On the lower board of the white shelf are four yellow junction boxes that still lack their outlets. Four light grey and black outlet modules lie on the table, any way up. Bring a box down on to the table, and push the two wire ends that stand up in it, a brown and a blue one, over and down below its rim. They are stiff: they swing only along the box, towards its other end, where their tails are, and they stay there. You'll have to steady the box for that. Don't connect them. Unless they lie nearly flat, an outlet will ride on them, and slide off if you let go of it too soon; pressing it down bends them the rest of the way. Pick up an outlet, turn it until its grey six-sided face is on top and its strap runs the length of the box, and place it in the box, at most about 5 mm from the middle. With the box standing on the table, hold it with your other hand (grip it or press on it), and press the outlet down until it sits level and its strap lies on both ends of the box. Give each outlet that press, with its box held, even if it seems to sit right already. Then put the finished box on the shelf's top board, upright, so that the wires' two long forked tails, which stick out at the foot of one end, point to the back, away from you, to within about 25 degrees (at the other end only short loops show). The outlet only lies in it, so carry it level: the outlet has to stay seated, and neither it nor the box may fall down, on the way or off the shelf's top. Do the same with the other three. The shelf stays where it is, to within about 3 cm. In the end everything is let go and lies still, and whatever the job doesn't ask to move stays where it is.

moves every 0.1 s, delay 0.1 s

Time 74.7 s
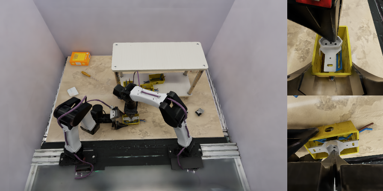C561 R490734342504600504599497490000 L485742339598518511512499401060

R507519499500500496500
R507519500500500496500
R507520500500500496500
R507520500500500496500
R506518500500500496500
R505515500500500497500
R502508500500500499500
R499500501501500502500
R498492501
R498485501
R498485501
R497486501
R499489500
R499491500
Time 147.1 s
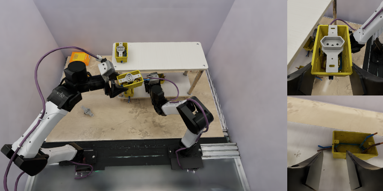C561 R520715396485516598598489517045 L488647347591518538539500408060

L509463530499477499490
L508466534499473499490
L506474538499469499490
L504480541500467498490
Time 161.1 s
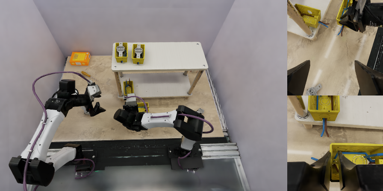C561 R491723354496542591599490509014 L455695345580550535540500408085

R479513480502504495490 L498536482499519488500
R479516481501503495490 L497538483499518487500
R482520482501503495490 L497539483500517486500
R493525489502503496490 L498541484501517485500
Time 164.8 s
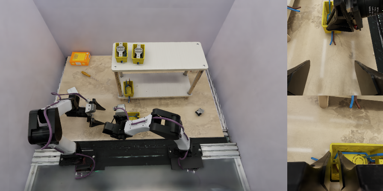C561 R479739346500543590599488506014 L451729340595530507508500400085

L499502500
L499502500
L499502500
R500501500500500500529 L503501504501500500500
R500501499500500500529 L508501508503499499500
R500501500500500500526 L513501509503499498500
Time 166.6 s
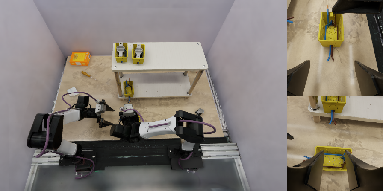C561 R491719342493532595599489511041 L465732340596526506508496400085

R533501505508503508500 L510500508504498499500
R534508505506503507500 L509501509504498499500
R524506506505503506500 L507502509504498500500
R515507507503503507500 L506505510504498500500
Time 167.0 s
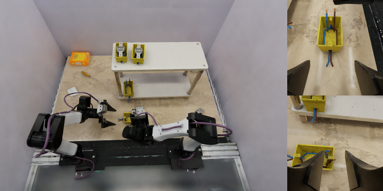C561 R504721341492527596599491511041 L468732340597524506507496400085

R508509507502502507500 L506507510503498501500
R509514507501502506500 L506509508503498501500
R508514506500502505500 L506508508503498501500
R503510506500501506500 L504506508504497501500
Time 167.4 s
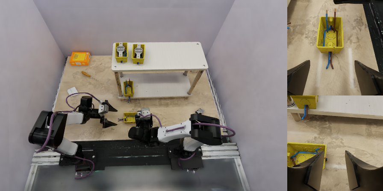C561 R509725342492525596599494510041 L470734340597523506507496400085

R499508507500501506500 L504505508504498501500
R497508508500501505500 L504504508504498500500
R495508509500501504500 L505504508504499500500
R495510509 L505505507504499500500
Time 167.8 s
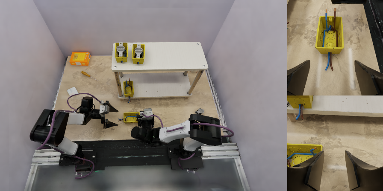C561 R511726343493524597600497508041 L471735340597523506507495400085

R496514508500501501500 L505505507504500500500
R496513507 L504504507504499500500
R495510505 L503502507504499500500
R496507504 L502501507504499500500
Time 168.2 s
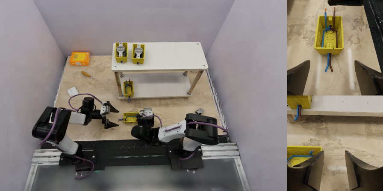C561 R511728345494523597600497507041 L472736340597522505506495400085

R496506504 L502500507504499500500
R497507503 L502501506503499501500
R498507503 L502501506503499501500
R498506502 L501501505503499501500
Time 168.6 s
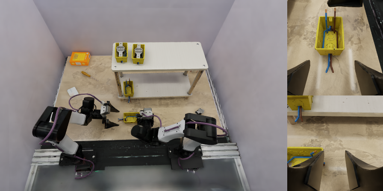C561 R510728345494523597600498507041 L472736341597522505506496400085

R498504501 L500501505
R498502500 L500500504
R498502500 L500500503
R499502500
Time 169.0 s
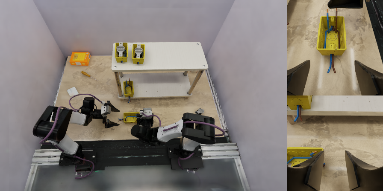C561 R510729346494523597600499506041 L472736342597523507507498400085

hold
hold
hold
R500501499499499499460 L507499505502500499500
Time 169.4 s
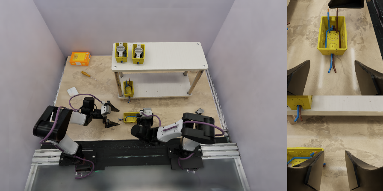C561 R510729346494523597600499507041 L472737342597523507508499400085

R500501499499499499460 L514499509503499498500
R501500499500500499471 L519501509503500498500
R502499500 L521501508502500497500
R503499501 L520499507502499497500
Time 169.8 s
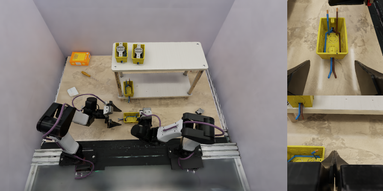C561 R509730345492524597600499508000 L476738342597522506506498400085

R503498501 L521497507502499497500
R502498501 L515495508503498497500
R502498500 L513495508503498497500
R502498501 L512497509503498497500
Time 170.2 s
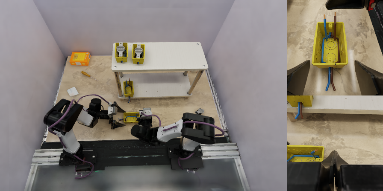C561 R509730345492525597600498508000 L481740342598521504505498400085

R502498501 L512498507502499497500
R502498501 L510499506502499498500
R501498501 L508499507503499498500
L507499507503499498500
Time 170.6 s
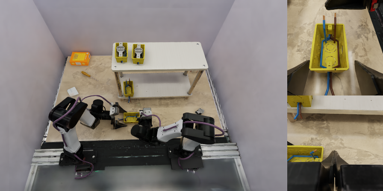C561 R510730346493524597600498508000 L484742342598520504505496400085

L506501506503499498500
L506501506502499498500
L505498507503499498500
L504496507503499498500
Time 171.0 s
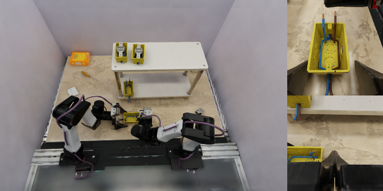C561 R510730346494524597600498507000 L485744341598520504505496400085

L503494507503499498500
L502494507503499498500
L502495506
L502496506
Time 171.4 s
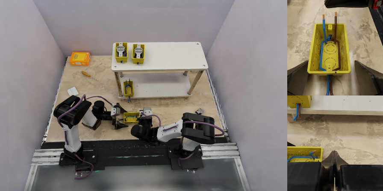C561 R510730346494524597600498507000 L486743342598519505505497400085

L502496505
L501498504
hold
hold
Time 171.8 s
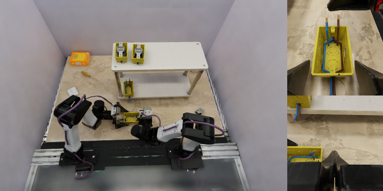C561 R510730346494524597600498507000 L486742343598517506506499400085

hold
hold
L500500500500500500460
L500500500500500500460
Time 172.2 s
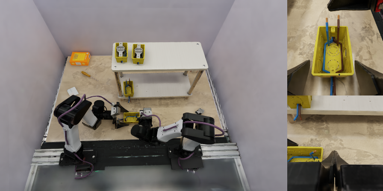C561 R510730346494523597600498507000 L486742343598517506506499400080

L500500500500500500460
L500500500500500501460
L500500500500500501460
L500500500500500501460
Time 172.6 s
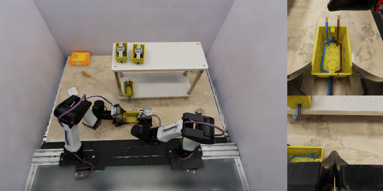C561 R510730346494523597600498507000 L486742343598517506506499400060

hold
hold
hold
hold
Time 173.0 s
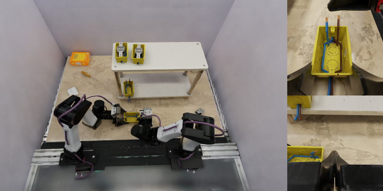C561 R510730346494523597600498507000 L486742343598518505506498400060

hold
hold
hold
hold
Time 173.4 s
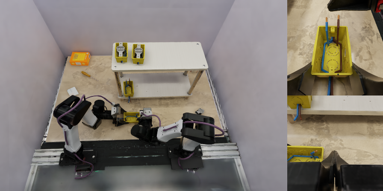C561 R510730346494523597600498507000 L486742343598518505506498400060

hold
R495503501500502500500
R491506502500504500500
R482505505500503500500
R476499508
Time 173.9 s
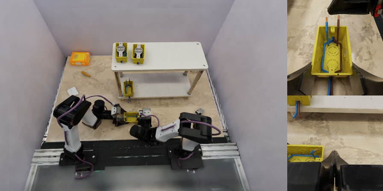C561 R508732346495524597600497506000 L486742343598518505506498400060

R478495507
R479495506
R480498503500501500500
R479501501498500499500
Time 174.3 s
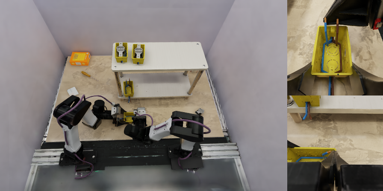C561 R502732347496524597600497505000 L486742343598518505506498400060

R482506498493500499500
R486511496488500499500
R490515494480499502500
R491518493474497504500
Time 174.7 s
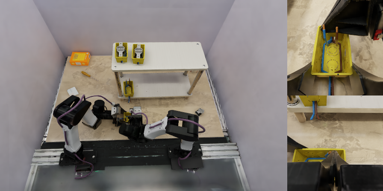C561 R497733348497528596600497504000 L486742343598518505506498400060

R494518492470496506500
R495514491469496508500
R494508489469495510500
R492504489469495511500
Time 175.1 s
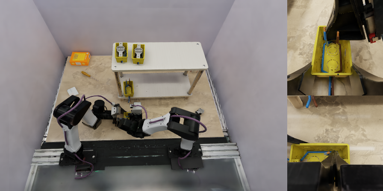C561 R497739348495550586600501505000 L486742343598518505506498400060

R492503489470495511500
R491503489470495511500
R487501490474495513500
R482500492478495515500
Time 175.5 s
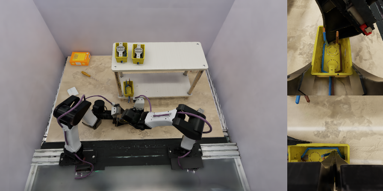C561 R497741348490570570599510504000 L486742343598518505506498400060

R479501493483495514500
R476502493486496514500
R472505493490496512500
R468508495492497511500
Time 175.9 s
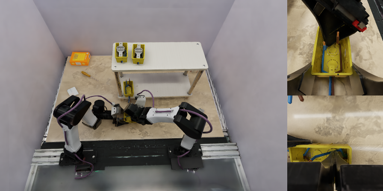C561 R496743348484579559598519503000 L486742343598518506506498400060

R468511495494497510500
R469511495495497509500
R477508493495497507500
R481510491494497506500
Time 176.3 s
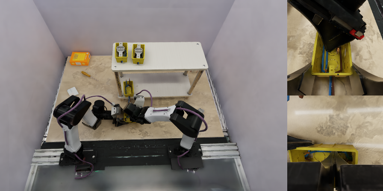C561 R494746347483581556598520502000 L486743343598519506506498400060

R483505490492496507500
R484500489489495508500
R488487490485494510500
R493475490481493513500
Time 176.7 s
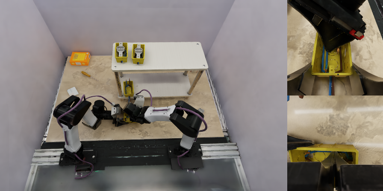C561 R494746347482582554598520502000 L486743343598519506506498400060

R494471486478491514500
R496468483477489514500
R494470481478487513500
R495475478477486512500
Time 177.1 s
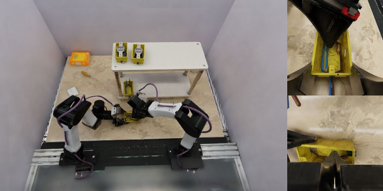C561 R494741347472589537595530499000 L486743343598519506506498400060

R495481479483488509500
R495483483489490507500
R494485487494492506500
R492485490496493505500
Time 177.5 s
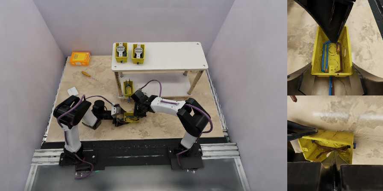C561 R495739344466591522594535499000 L486743343598519506506498400060

R493485493498495505500
R493485495499496504500
R494486497500497504500
R496489499500498503500
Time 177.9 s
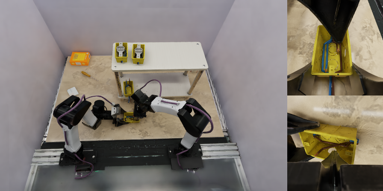C561 R494738343463591518593537501000 L486743343598519506506498400060

R497494499
hold
R501502500
R501503500
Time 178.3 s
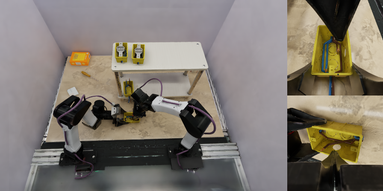C561 R493735342461590518592540503000 L486743343598519506506498400060

R500502501
R500502501
R500502501
R500502501
R500502501
R500502501
R500502501
R496507500500499500500
R493512499
R490517499
R487520498501498500500
R487522497
